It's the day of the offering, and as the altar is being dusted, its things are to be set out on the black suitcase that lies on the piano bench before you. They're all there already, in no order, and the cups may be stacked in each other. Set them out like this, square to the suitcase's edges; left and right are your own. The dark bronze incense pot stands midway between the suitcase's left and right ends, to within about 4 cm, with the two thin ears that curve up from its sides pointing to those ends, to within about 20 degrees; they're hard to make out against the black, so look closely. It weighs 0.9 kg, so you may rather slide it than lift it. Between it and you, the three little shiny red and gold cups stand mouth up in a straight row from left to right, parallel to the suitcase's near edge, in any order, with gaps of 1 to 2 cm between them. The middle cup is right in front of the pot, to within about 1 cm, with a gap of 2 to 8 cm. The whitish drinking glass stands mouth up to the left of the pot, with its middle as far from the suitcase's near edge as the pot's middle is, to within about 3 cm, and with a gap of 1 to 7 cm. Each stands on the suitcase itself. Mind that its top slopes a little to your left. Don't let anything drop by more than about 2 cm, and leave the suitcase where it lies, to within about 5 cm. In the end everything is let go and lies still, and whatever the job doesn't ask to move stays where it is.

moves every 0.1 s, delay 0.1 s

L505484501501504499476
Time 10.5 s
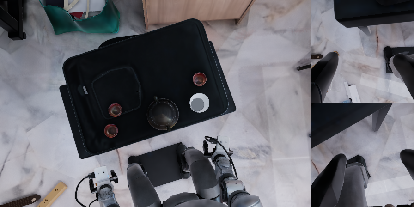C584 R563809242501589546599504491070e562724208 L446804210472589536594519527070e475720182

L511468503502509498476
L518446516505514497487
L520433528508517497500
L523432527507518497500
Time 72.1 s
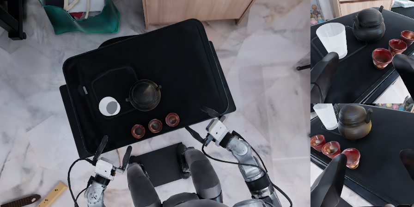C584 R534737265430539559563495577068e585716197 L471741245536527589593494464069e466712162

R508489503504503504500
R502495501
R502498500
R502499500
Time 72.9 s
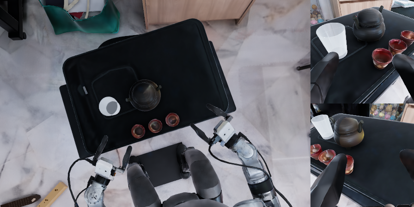C584 R536733266431533564567495574068e585716194 L471741245536527589593494464069e466712162

hold
hold
hold
hold
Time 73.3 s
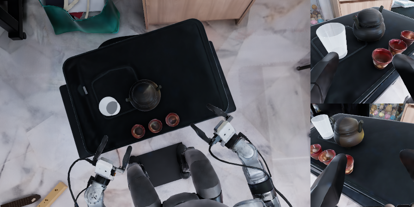C584 R537733266431533564567495574068e585715194 L471741245536527589593494464069e466712162

hold
hold
hold
hold
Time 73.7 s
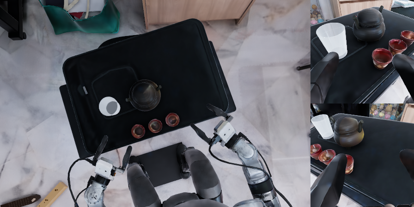C584 R537733266431533564567495574068e585715194 L471741245536527589593494464069e466712162

hold
hold
hold
hold
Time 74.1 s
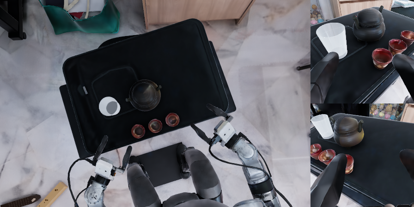C584 R537733266431533564567495574068e585715194 L471741245536527589593494464069e466712162

done
